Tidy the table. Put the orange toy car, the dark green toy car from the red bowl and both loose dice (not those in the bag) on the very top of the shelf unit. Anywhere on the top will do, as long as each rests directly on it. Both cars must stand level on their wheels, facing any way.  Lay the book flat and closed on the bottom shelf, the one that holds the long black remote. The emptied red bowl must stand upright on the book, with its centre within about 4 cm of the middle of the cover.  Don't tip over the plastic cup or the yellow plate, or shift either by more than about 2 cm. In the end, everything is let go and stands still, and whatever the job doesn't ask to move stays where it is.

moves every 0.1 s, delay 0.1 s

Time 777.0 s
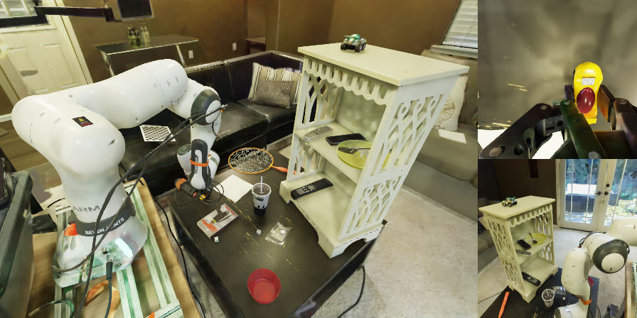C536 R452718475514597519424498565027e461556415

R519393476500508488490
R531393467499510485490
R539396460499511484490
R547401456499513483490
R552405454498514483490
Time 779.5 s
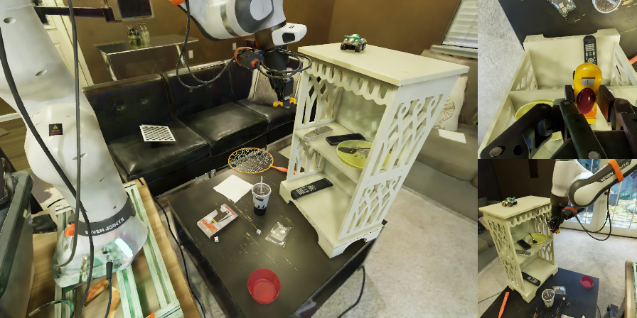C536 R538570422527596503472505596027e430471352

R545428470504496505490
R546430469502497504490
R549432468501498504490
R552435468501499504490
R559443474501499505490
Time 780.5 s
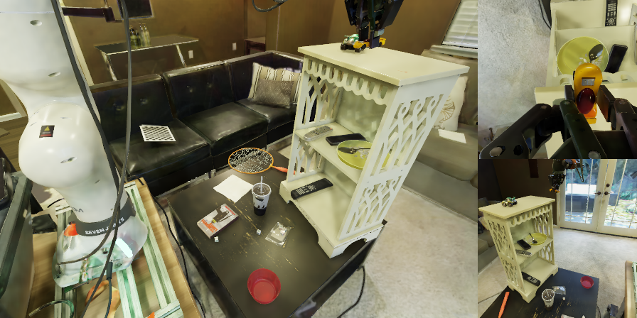C536 R578526398526596507470501595027e447476355

R564515533501498504490
R555521531501498503490
R537525523501499503490
R522526516501499503490
R509523512501499503490
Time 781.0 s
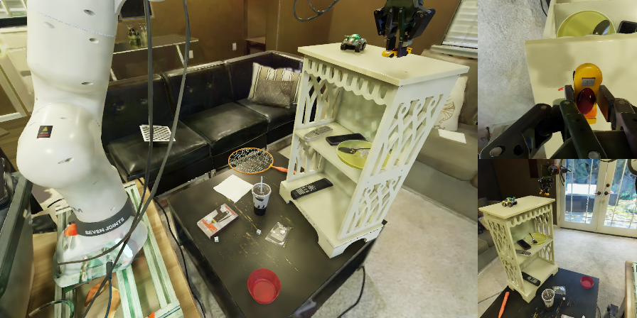C536 R598535405525597506469502595027e468489364

R503519509
R501509508
R500504508
R499501508
R498500508
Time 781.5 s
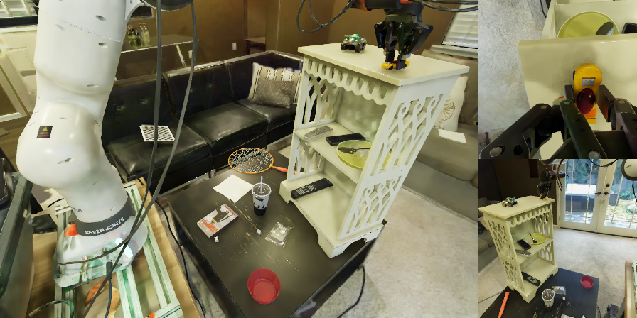C536 R600541406523597505469502595027e472492365

R498500508
R498500507
R498500506
R499500504
R499500503
hold
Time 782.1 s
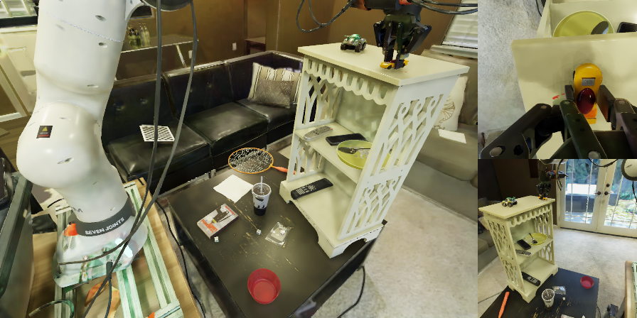C536 R600541407522597508469500595027e472492365

hold
hold
hold
hold
hold
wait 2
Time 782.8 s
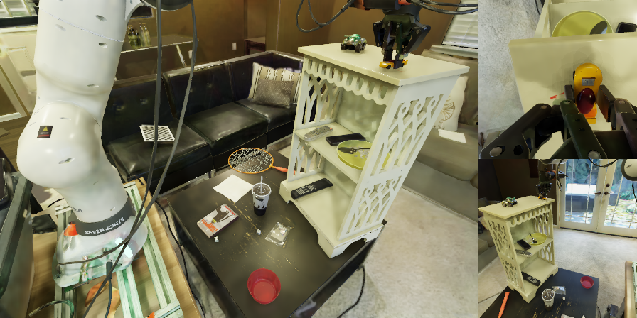C536 R600541408522597508468500595027e472492365

hold
hold
R500500500500500500525
R500500500500500500525
R500500500500500500525
R500500500500500500517
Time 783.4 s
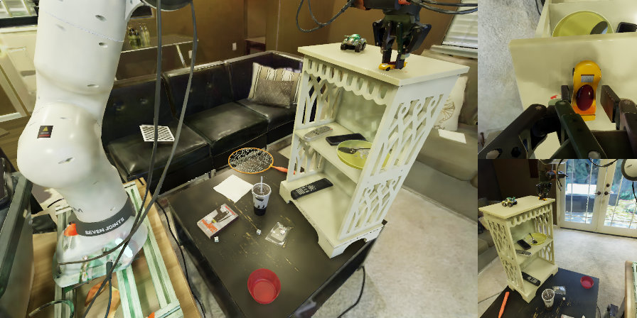C536 R600541408522597508468500595044e472492365

R498486499500500500508
R496473498
R483459493
R468451488
R443460478499499502500
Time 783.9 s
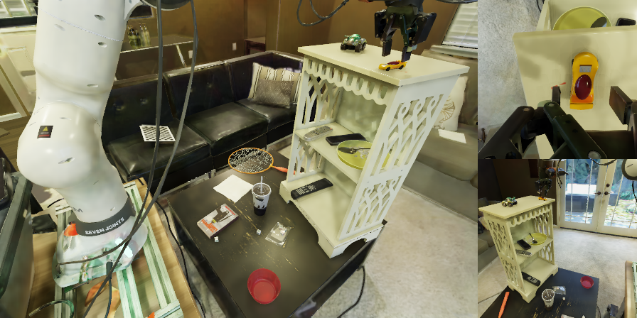C536 R600535408524597508468500595052e469490364

R422473469498498502500
R406498464496497503500
R398517463494495502500
R400543469493494502500
R402568474492493503500
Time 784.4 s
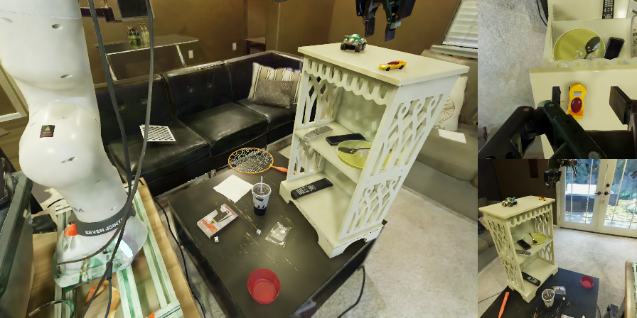C536 R579524400525597508467501594052e450477356

R412590482492492503500
R423597489492491501500
R436594496493490499500
R445587501493490498500
R452582504493489498500
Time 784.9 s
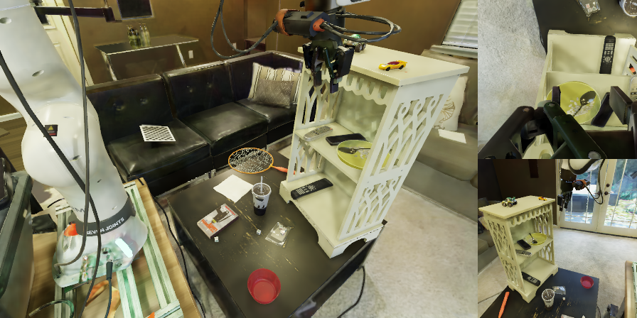C536 R552558396520598503457506590052e431471348

R458580506494488498500
R464580509494488498500
R469580511495487499500
R473582513495486499500
R477584515496486500500
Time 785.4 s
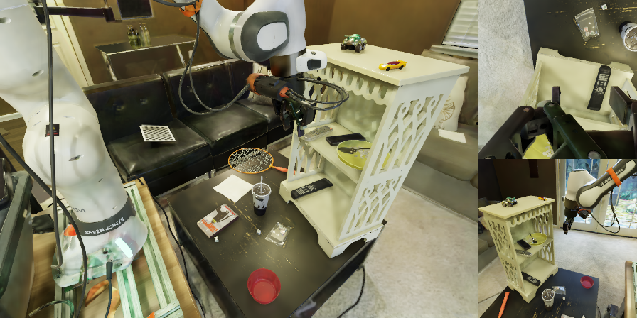C536 R539587399520598501446510584052e432471349

R480586517496485500500
R482587519497485501500
R484588521498485502500
R485589523499485502500
R485591524500485502500
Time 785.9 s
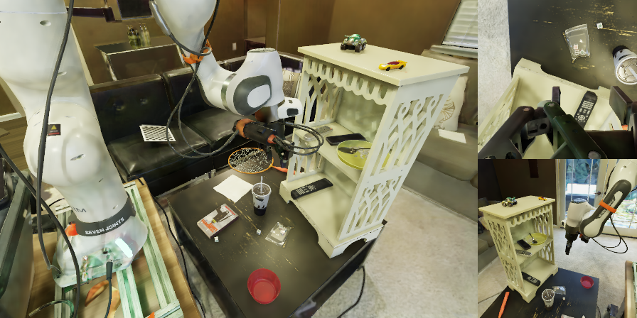C536 R530619403518598502433511574052e447477359

R485592524500486503500
R487593524501487503500
R491593523501487503500
R495595522502488502500
R497597521502489502500
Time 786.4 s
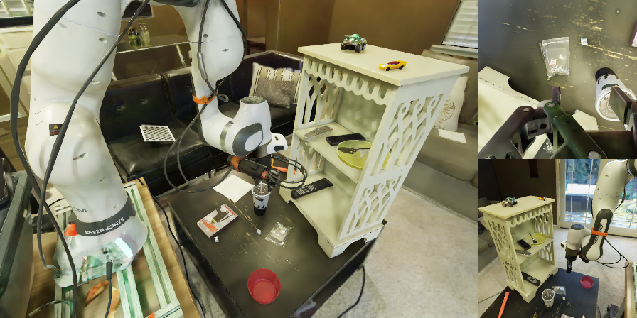C536 R521651409513599505423507563052e467493374

R499600520502489502500
R500601519503490503500
R502598518503491502500
R503594518504492502500
R504580517504493502500
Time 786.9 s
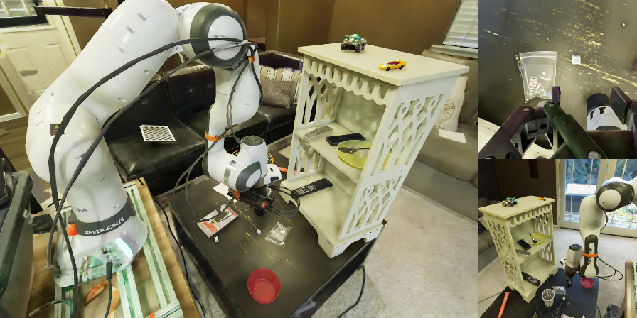C536 R518688412509599508416503555052e484522385

R504567517504494502500
R505552517504496501500
R505541517504497501500
R504527517504498501500
R502516516504498501500
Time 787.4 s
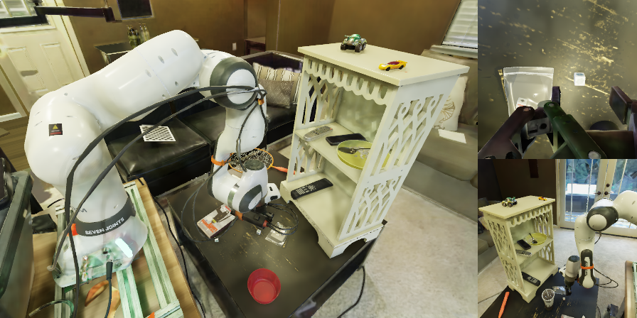C536 R518706412508599508414502551052e489540387

R501508515504498501500
R500504514504499501500
R499502513503499501500
R498502513503499501500
R498502511503499501500
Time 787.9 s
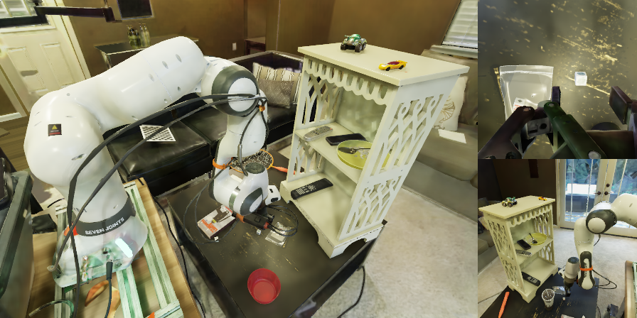C536 R519708414508599510414502551052e489544387

R499502506
R500502502
hold
hold
hold
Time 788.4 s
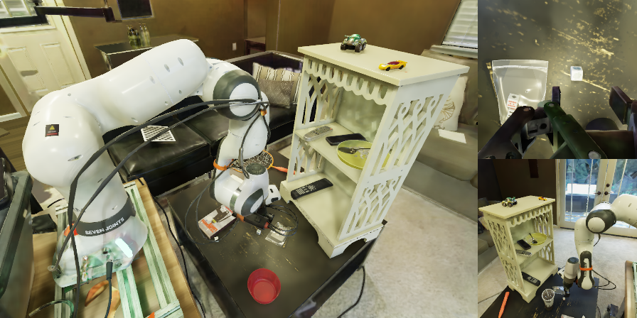C536 R519709416507599513414500550052e491545385

hold
hold
hold
hold
R501514501499499500488
R502529502499498500488
